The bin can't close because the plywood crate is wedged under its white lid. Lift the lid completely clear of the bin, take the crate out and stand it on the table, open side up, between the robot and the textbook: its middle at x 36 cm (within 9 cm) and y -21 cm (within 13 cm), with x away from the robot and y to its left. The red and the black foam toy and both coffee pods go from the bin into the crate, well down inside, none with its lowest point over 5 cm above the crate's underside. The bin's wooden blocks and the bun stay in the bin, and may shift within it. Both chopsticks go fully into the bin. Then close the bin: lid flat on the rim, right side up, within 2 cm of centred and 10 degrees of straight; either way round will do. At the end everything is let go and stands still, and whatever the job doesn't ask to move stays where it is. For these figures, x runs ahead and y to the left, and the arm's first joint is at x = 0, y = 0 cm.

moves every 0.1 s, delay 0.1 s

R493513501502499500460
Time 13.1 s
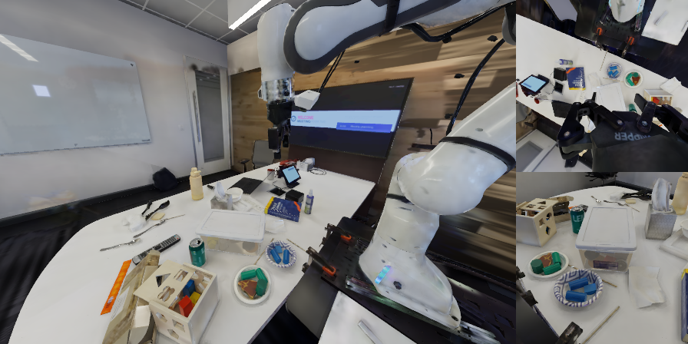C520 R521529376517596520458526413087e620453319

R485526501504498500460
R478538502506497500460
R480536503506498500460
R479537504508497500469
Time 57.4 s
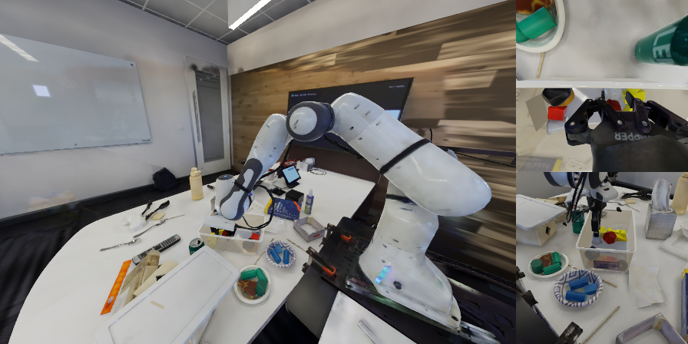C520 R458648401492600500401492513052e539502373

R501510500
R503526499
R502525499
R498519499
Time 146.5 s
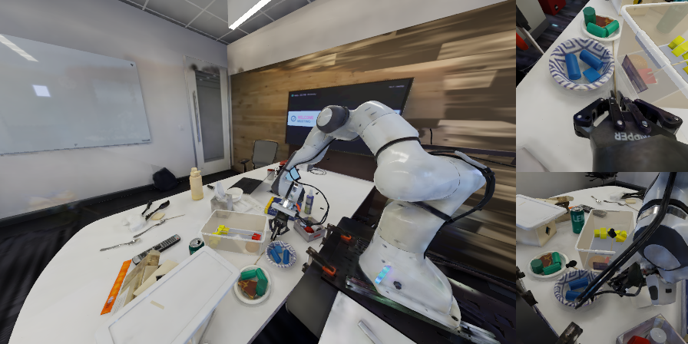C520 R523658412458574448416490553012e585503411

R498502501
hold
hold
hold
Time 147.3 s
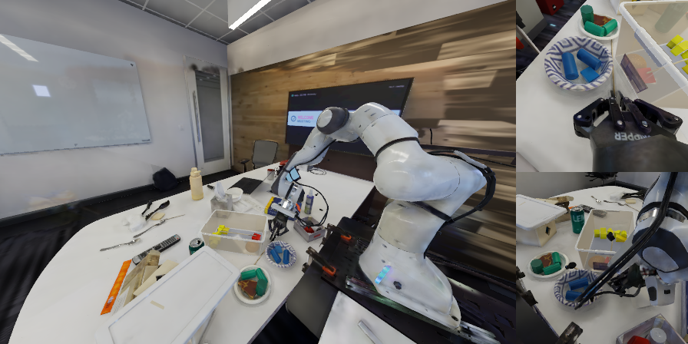C520 R522659413457574448417489554012e585504411

R501500499
R501501499
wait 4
R501501499500499499487
R501501499500499499487
R501501499500499499489
hold
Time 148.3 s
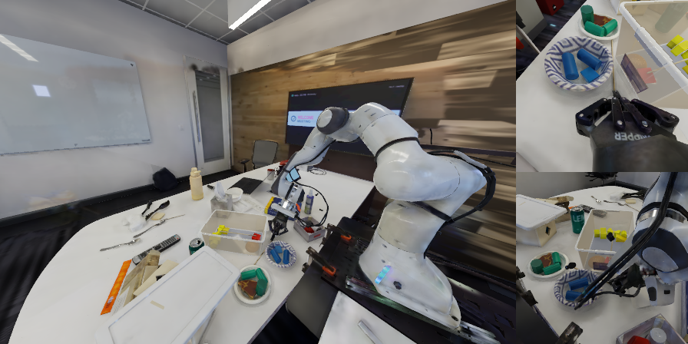C520 R522659412457574448417489554002e585504411

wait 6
R507494509
R513487518
R521484530
R527480538
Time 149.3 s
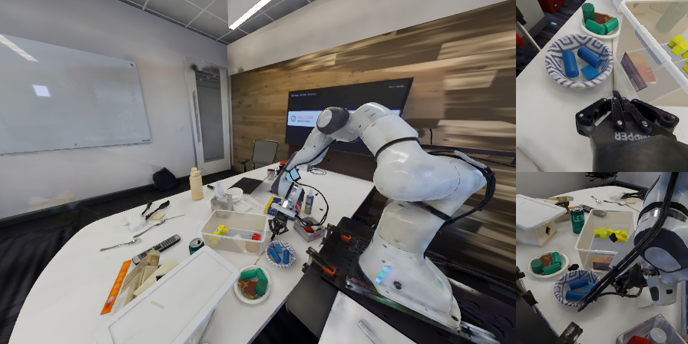C520 R524659416458575449416489552002e586504411

R525478534
R525477534497502500497
R525477533497502500497
R526478534496502500497
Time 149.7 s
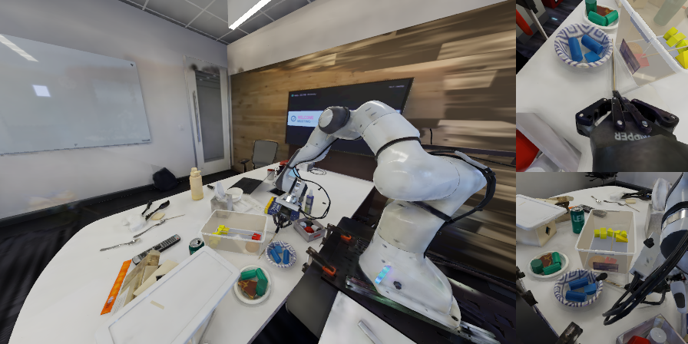C520 R532656427459576450415488552002e589502411

R530467539496502500497
R533456544496502500497
R533440541496502500497
R532427537497502500497
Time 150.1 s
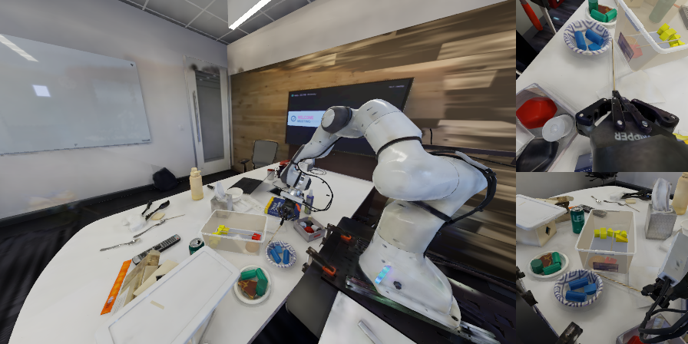C520 R541649440458576449415488552002e592499411

R523440521497502500497
R514458508497502500497
R507477496496501500497
R504489490496501499497
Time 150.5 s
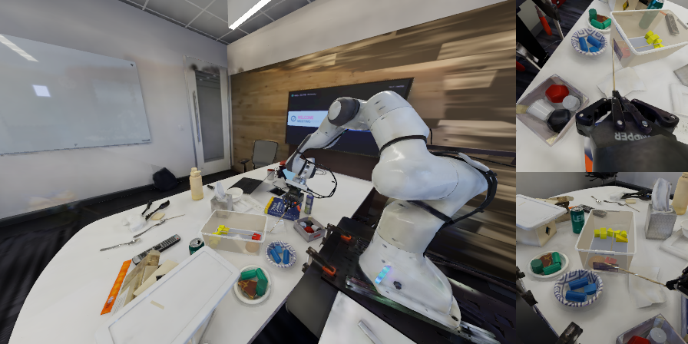C520 R546635448457576450416487552002e596493408

R504493489496501499497
R503492491496501499497
R503492494497501499497
R503492497
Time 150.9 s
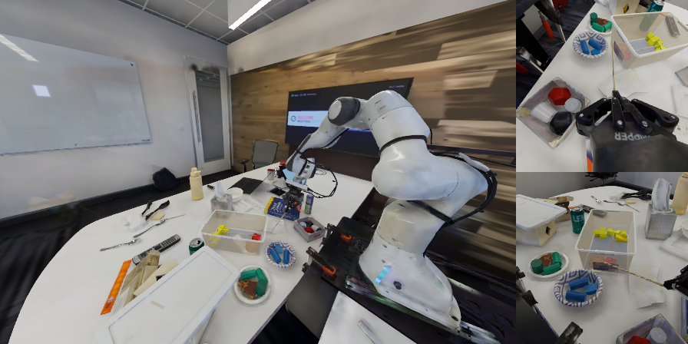C520 R546635446458574448416489553002e596492408

R503493499
R502494499
R502497500
hold
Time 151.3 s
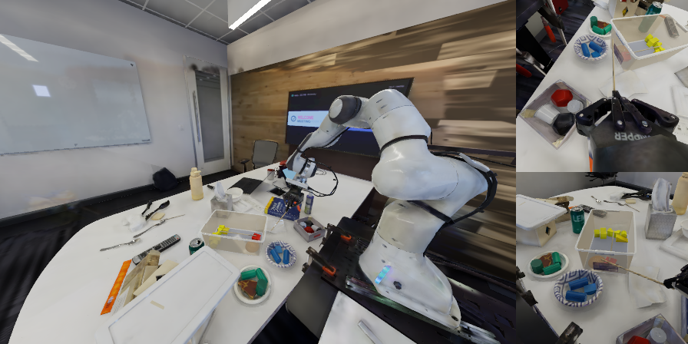C520 R546633446458574448416490553002e596491408

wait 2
R499502500
R499502501
R499501501
R499501501
R499501501
R499501501
R499501501
R497480503500502500497
R496459505501504499497
R484454498501509497497
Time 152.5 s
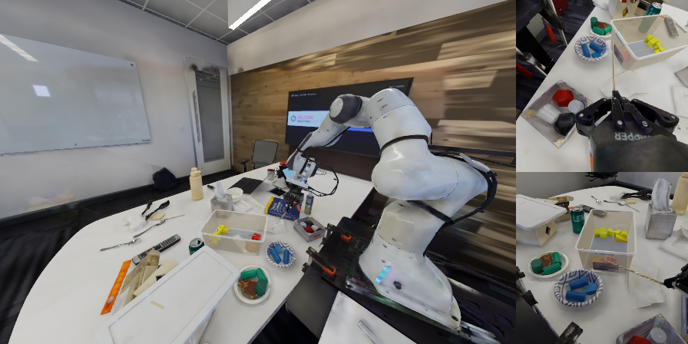C520 R546631446458574448416490554002e596489406

R474455488501514496497
R468464480501516496497
R463478474501519495497
R461487472502522494497
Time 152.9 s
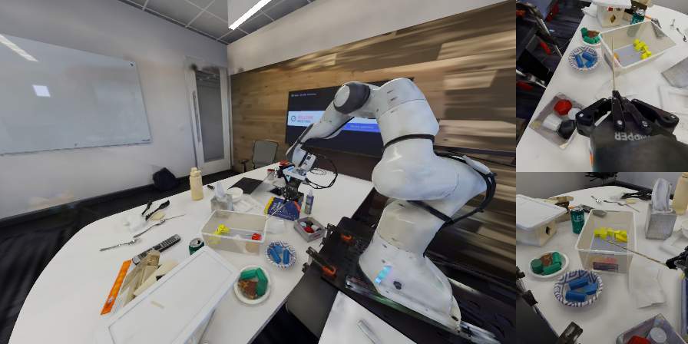C520 R538619444454575453424493564002e595480400

R471494477502518494497
R471497477502520494497
R469497478502523495497
R477497484502518496497
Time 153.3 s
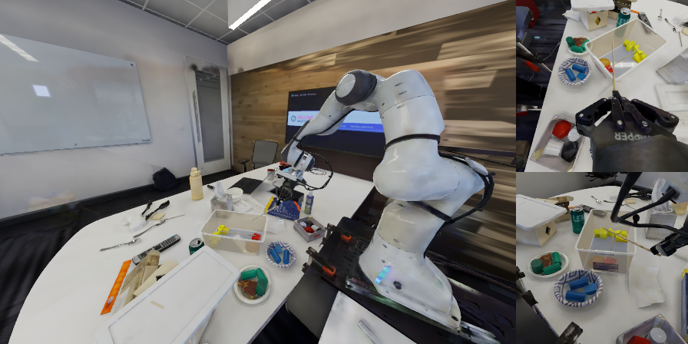C520 R528619437449578463437496578002e591475394

R475499482501519496497
R471501482501522496497
R478501487501518497497
R475505484501519497497
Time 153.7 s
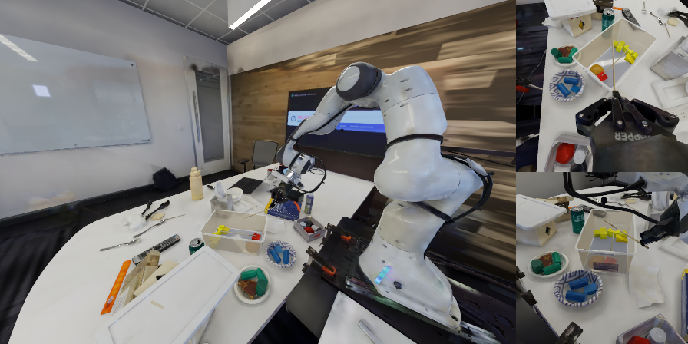C520 R519619432445579471452498587002e588473391

R471507484500521497497
R477506488500518498497
R474511485500518498497
R471516485500519498497
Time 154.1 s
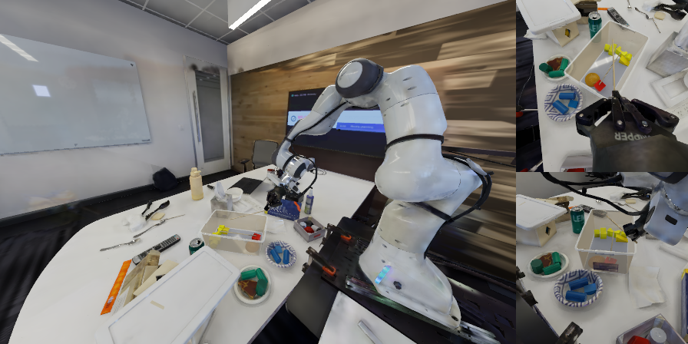C520 R511620427442579480468500595002e585473390

R471518485500518499497
R469524482500513499497
R467527483500510499497
R463530485501509499497
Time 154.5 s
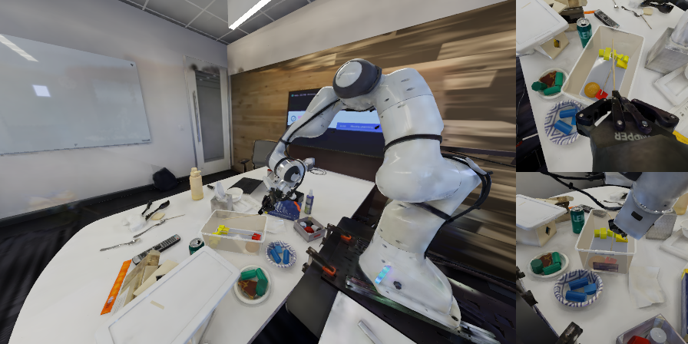C520 R502623420439579488483501598002e581475391

R471526492501506499497
R474532492501504499497
R477535494501502498497
R479536495502502498497
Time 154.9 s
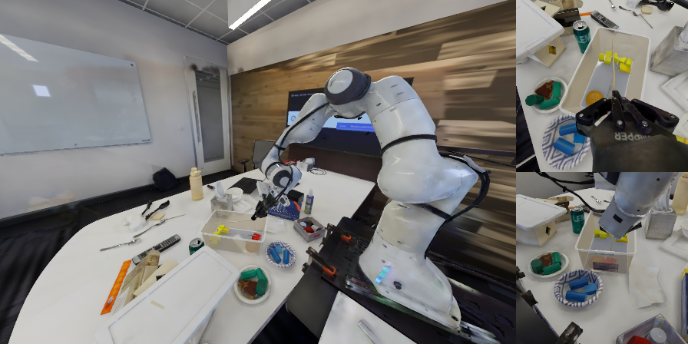C520 R493629416438578490487502599002e575481394

R481536495502501498497
R487529498502501498497
R493528502502501497497
R498525505502501497497
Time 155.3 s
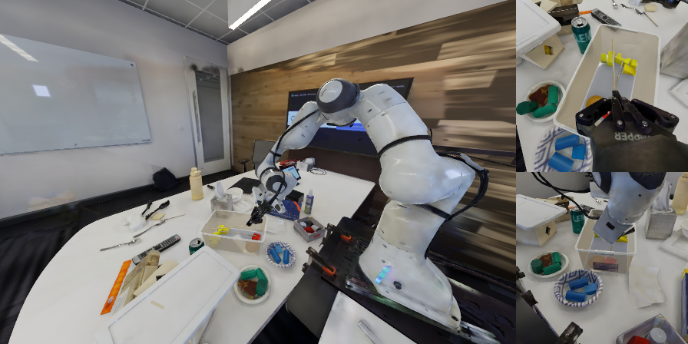C520 R488636413438577490487502599002e571487396

R500524506502501497497
R501523505502501497497
R501522503502501497497
R500521502502501498497
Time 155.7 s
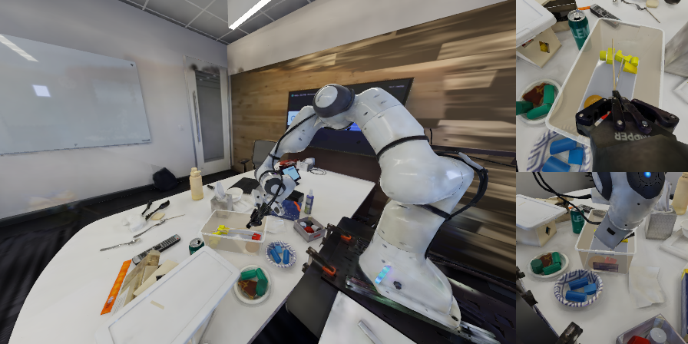C520 R488640414438578490487502599002e569491398

R500520502502501498497
R500520502502501498497
R500516502
R499513502
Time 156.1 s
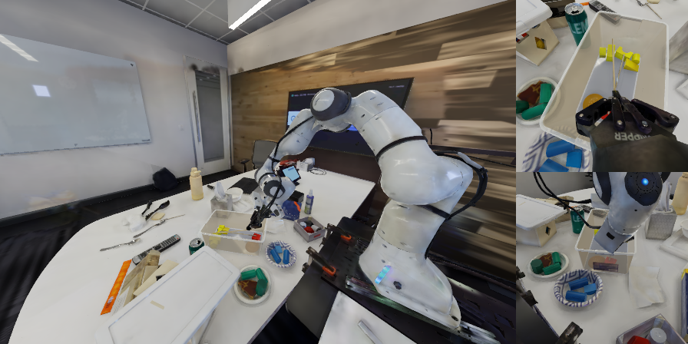C520 R489643414438578491488502599002e568493398

R499510502502500498514
R499509502502500498513
R500509501502500498512
R501509501
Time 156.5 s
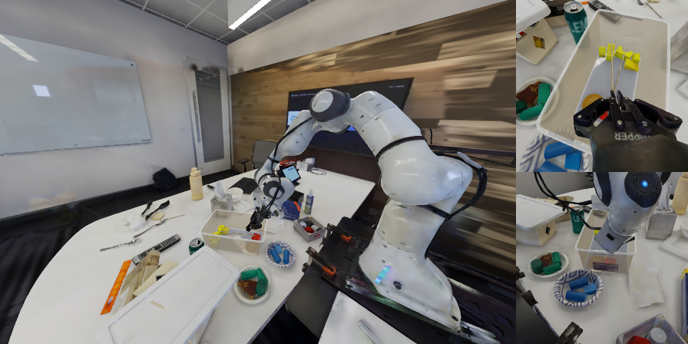C520 R488643414438578491487502599016e567494398

R501509501
R501507501
R501504501
hold
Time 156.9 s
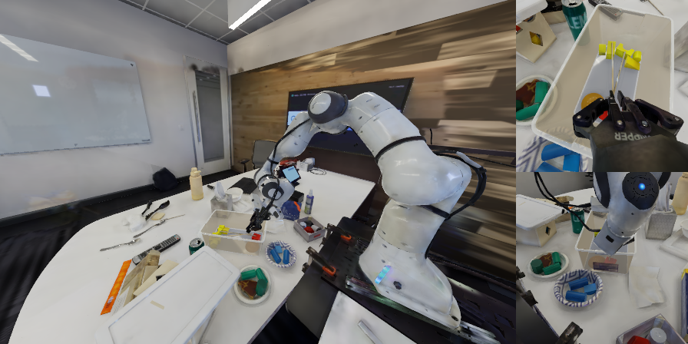C520 R488646414440579492487501599015e566495398

hold
hold
hold
hold
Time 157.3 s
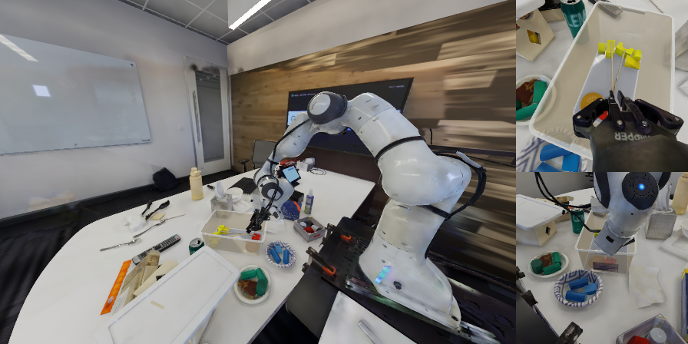C520 R488646415440579492488500599015e567494398

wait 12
R500474499
R500450499
R503443496502493499520
R507443493504485497520
R512452489505479496518
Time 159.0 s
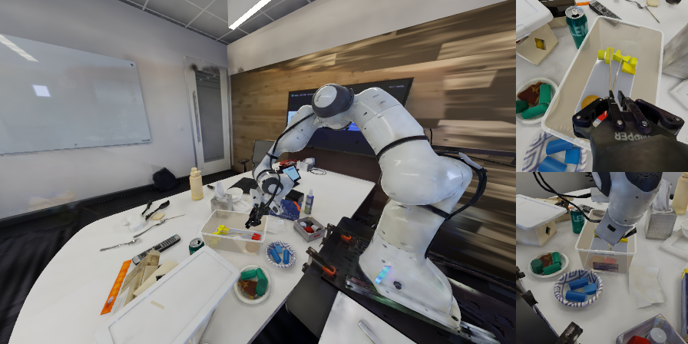C520 R487634416441580491481497598026e569487395

R514460485505477495509
R515464481505476494500
R513465478504475495500
R512466476504474495500
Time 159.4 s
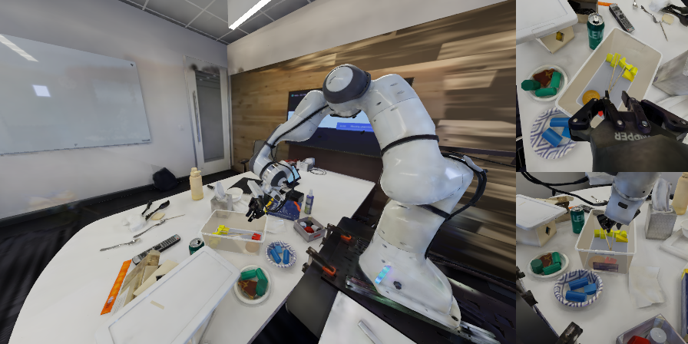C520 R489623414448584485458490590035e572477387

R513466476505474495500
R513467475505474494500
R513468474506475494500
R512469473506475493500
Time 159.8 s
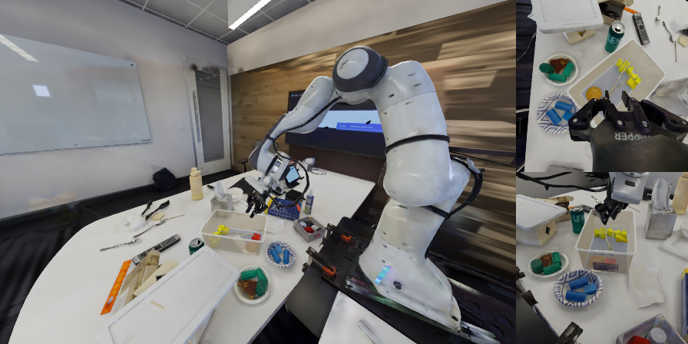C520 R491614409456587479435485574035e574469378

R512470473507475493500
R512472472508475493500
R513473471509476492500
R513476470509476492500
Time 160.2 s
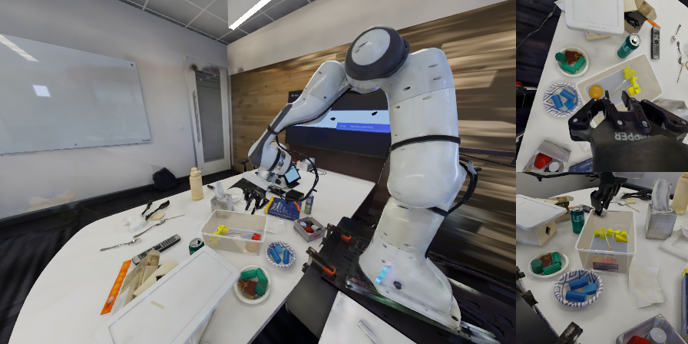C520 R491606403466591478417481553035e575462369

R512477469510476492500
R511484477507484493500
R511491485503491494500
R512497492501496495500
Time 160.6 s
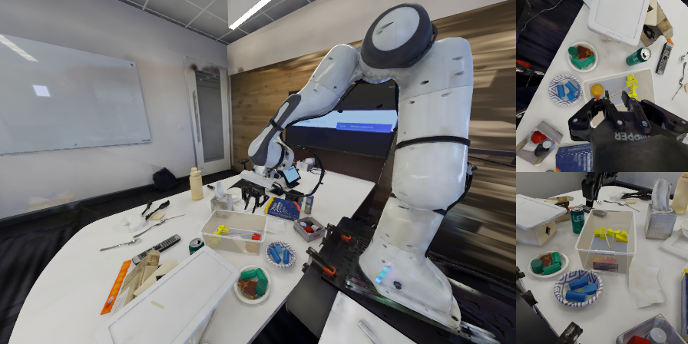C520 R492600396473595482408481535035e577459362

R511500497499498496500
R510501498499499496500
R508501497498499497500
R505500496
